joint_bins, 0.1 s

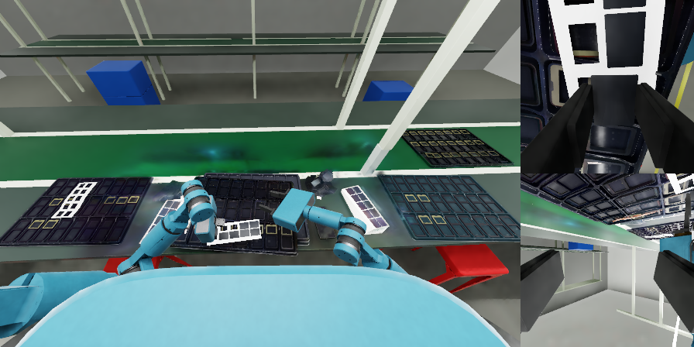R joints 109 -86 40 110 17 -50 3, 430 -33 203, 53 76 -38, -82 57 0, 67. L joints -104 -98 146 -113 -7 126 25, 367 189 79, 3 1 -100, -100 -8 -4, 30. Torso joints 417. Base. Head 0 48. Camera 63 2 770, 66 -1 -75, -1 -100 0

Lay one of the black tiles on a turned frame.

128 128 128 128 128 128 128 240 115 134 125 146 113 114 139 94 128 128 128 128 128 128
